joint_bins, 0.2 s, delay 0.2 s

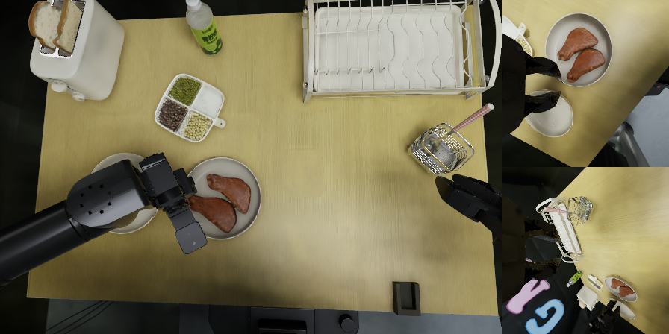R joints -51 -118 76 -142 62 -10 3, 348 -289 270, 62 44 -64, -10 86 49, 41. L joints -58 61 -84 -118 -31 -1 -90, 317 250 89, -10 21 -97, -45 86 23, 36. Camera 300 1 854, 12 9 -99, 1 -100 -9

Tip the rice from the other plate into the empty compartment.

128 128 128 128 128 128 128 114 116 131 118 137 121 83 139 77
